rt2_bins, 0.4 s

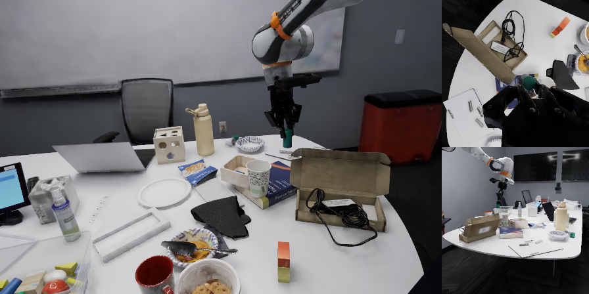R 596 -34 264, -27 5 -96, 15 99 1, 28. Camera 21 593 607, 77 -49 -41, -56 -82 -8

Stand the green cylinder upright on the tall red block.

0 96 163 127 127 129 128 255
